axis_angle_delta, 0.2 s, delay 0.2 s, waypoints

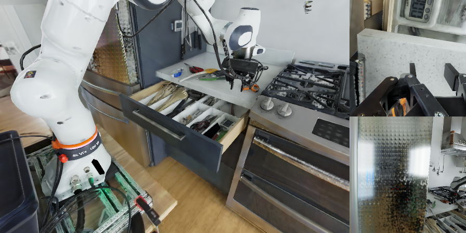R 703 -160 38, 13 2 -99, -24 97 -1, 45. Camera -57 -517 426, 55 60 -58, 73 -69 -2

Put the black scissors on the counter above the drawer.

position: -6.1 1.4 0.0; rotation: 0.78 -0.57 -0.25 1.3; gripper: 4.5
